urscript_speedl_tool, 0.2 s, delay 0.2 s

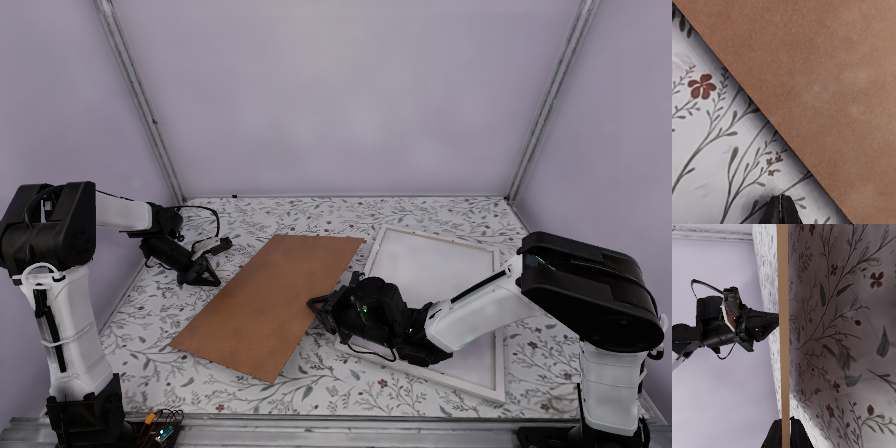R -57 551 408, -78 31 54, 28 95 -14, 2. L -322 636 545, 58 82 2, 39 -26 -88, 0. Camera 650, -1 63 77, 100 2 0

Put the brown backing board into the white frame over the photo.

speedl(in_tool([0.002, 0.002, 0.000, -0.01, 0.00, 0.01]), a=5) # right
rq_move(255) # right
speedl(in_tool([0.003, -0.017, 0.006, -0.21, 0.48, 0.32]), a=5) # left
rq_move(255) # left
